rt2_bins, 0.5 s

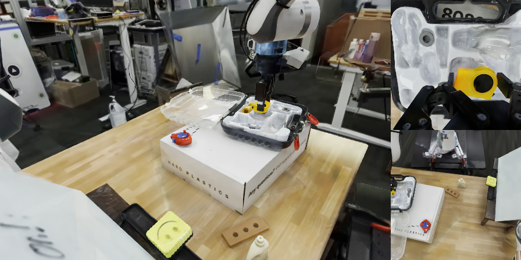R 492 -296 195, -1 1 -100, -5 100 1, 66. Camera 276 455 538, 47 -73 -50, -85 -53 -3

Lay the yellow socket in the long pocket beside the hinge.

0 128 127 117 128 128 128 179
